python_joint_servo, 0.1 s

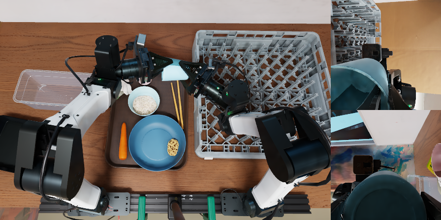R joints 19 111 40 77 -39 97, 406 -17 197, 56 82 7, -1 9 -100, 65. L joints -10 102 61 22 63 -72, 412 27 234, 28 -95 -16, 0 -16 99, 7. Camera 63 34 792, 33 0 -94, 0 -100 0
right.servo_j([0.325, 1.938, 0.695, 1.338, -0.673, 1.689])
right.gripper.move(0.065)
left.servo_j([-0.182, 1.776, 1.060, 0.386, 1.095, -1.258])
left.gripper.move(0.007)

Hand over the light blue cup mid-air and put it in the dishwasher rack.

right.servo_j([0.323, 1.931, 0.685, 1.339, -0.642, 1.684])
right.gripper.move(0.046)
left.servo_j([-0.184, 1.771, 1.064, 0.371, 1.084, -1.249])
left.gripper.move(0.030)
